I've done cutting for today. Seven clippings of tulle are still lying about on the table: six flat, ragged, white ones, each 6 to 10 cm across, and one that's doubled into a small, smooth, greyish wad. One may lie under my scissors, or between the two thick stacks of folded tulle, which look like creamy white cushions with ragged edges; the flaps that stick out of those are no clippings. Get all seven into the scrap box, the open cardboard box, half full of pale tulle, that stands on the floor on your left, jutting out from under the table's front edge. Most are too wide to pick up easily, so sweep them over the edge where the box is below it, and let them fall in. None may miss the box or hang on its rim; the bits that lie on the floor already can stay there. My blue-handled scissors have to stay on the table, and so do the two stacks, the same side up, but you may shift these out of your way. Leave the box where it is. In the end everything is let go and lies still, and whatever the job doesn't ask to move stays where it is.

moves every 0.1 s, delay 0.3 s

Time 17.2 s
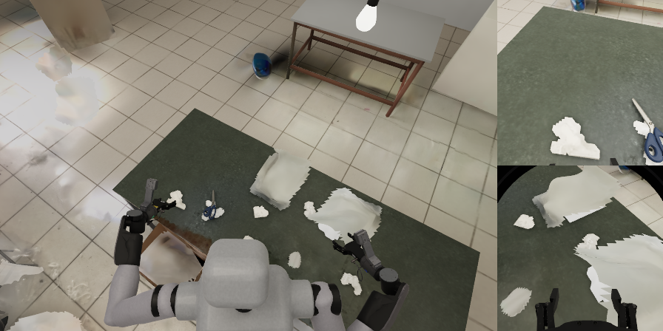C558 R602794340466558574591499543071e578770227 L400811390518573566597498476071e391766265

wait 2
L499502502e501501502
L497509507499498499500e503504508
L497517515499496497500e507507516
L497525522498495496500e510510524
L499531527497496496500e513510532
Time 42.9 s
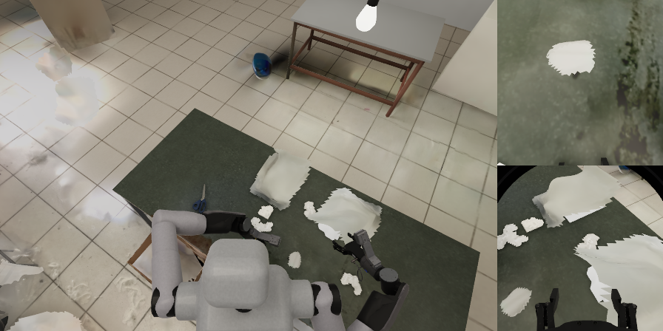C558 R602794340466558574591499543071e578770227 L519846339540590485464500407047e425742335

L488501504
L485501506
L485500506
L485500505
L485500505
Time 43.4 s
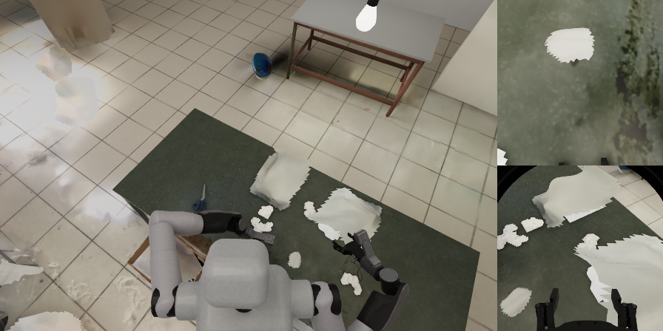C558 R602794340466558574591499543071e578770227 L513847341540590485464500407047e422741334

L485500506
L485501506
L486501506
L485500506
L485500507500501500500
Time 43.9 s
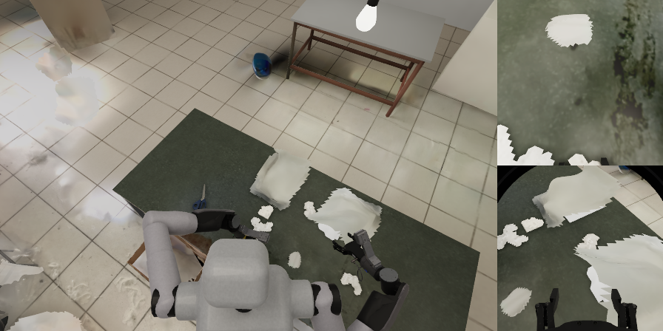C558 R602794340466558574591499543071e578770227 L507847344540590485464500407047e418739333

L485500506
L485501507
L484501507
L484501507
L485501507
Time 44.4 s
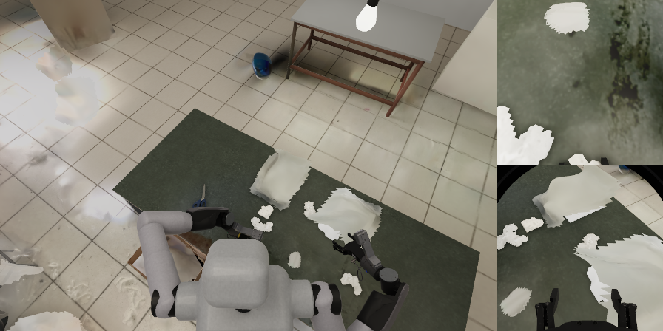C558 R602794340466558574591499543071e578770227 L499847346540590484463500407047e413737332

L485500507
L485500507
L485501507501499501500
L485501506
L485500506500498500500
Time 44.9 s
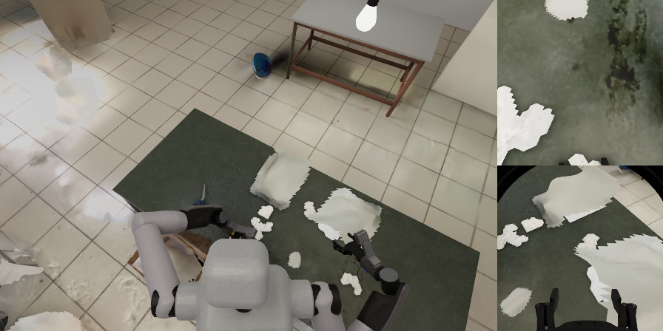C558 R602794340466558574591499543071e578770227 L492847349540590484463500407047e410736330

L485500506
L485501507
L485501507
L485500507
L485500506500498500500
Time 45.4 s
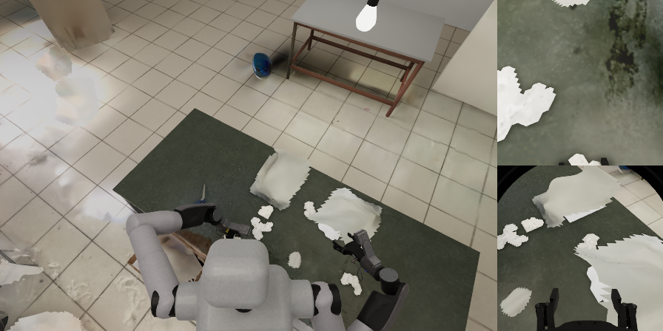C558 R602794340466558574591499543071e578770227 L486847352540590485465500406047e407734329

L485500506
L484501506500498501500
L485501507
L485501507500498500500
L485500507
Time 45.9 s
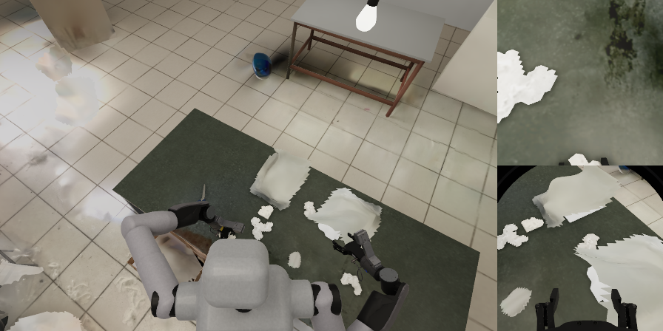C558 R602794340466558574591499543071e578770227 L479847354540590485466500406047e404733327

L484501506500498500500
L485501506500498500500
L484501506500497501500
L485500506
L485500505500497500500
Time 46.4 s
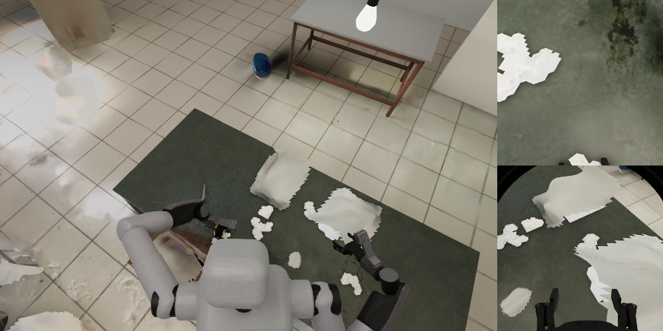C558 R602794340466558574591499543071e578770227 L472847357541590486469500405048e401732325

L485500506
L484501506500497500500
L485501506
L485500505500497500500
L485500505500497500500
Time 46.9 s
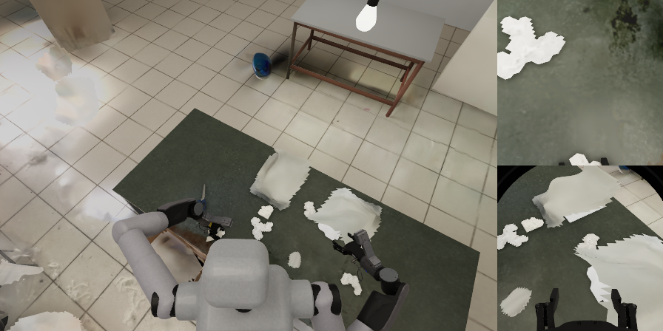C558 R602794340466558574591499543071e578770227 L465847360541590488472500404048e398732323

L484501505500496500500
L485501505500496500500
L485500504500496500500
L485501503500497500500
L484501504500497500500
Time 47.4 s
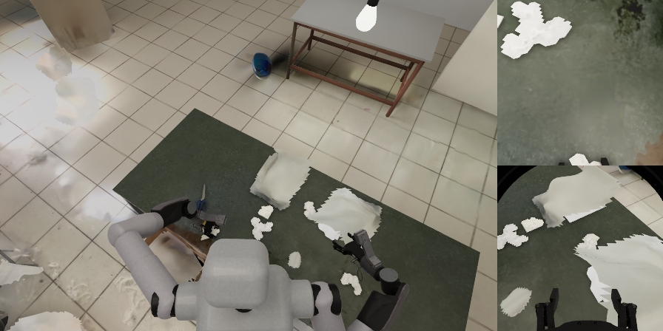C558 R602794340466558574591499543071e578770227 L458847362541590490477500403048e396731321

L484501504500496501500
L485501504500496501500
L485501504500496500500
L484500504500495500500
L484501502499495500500
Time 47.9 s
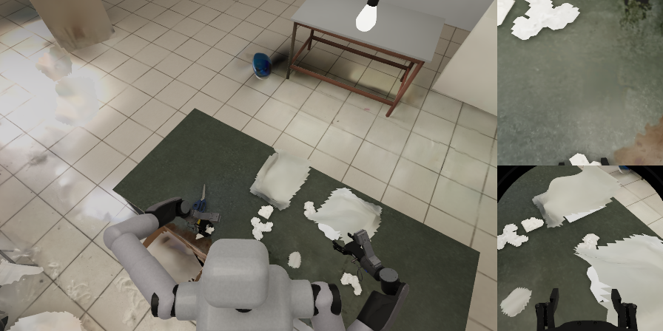C558 R602794340466558574591499543071e578770227 L451847364542591493482500402048e393731319

L484501502499495500500
L484501503500495500500
L485501503500495500500
L485501503500495500500
L485500504500495500500
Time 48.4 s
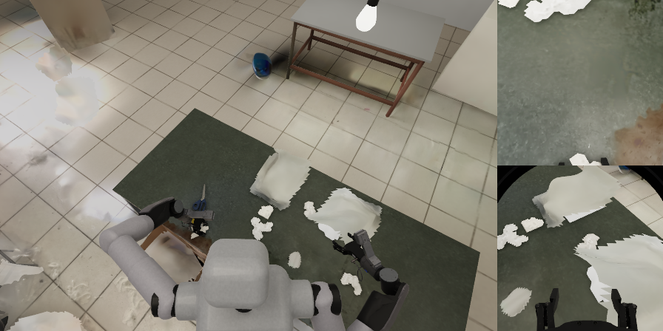C558 R602794340466558574591499543071e578770227 L442847366542591496491500400048e391730316

L485500503500495500500
L485500502500494500500
L485501501500494500500
L484501502500494500500
L484501502500493500500
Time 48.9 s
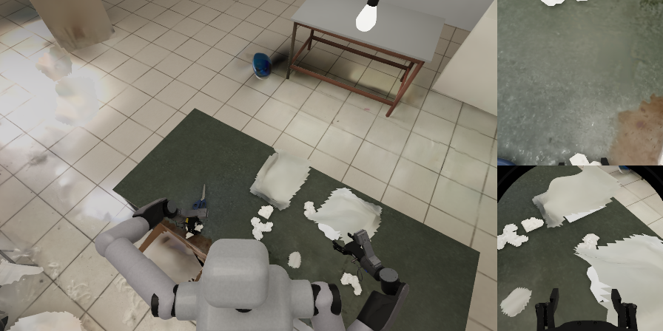C558 R602794340466558574591499543071e578770227 L435847367542591499499500400048e388730313

L484501502500493500500
L485501502500494500500
L484501502500494500500
L484500501500493500500
L484500500500492500500
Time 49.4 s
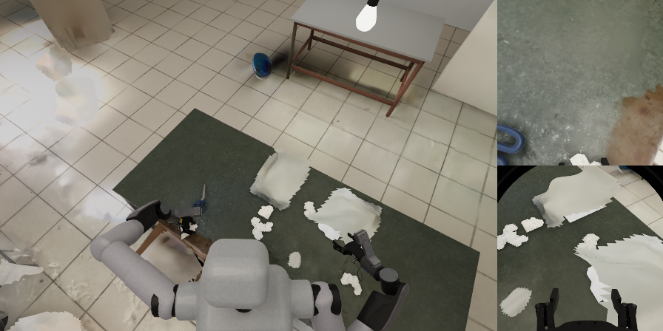C558 R602794340466558574591499543071e578770227 L429847368542591503508500400048e386730310

L484501500500493500500
L485501499500493500500
L484501500500493500500
L485501499500494500500
L484501498500494500500
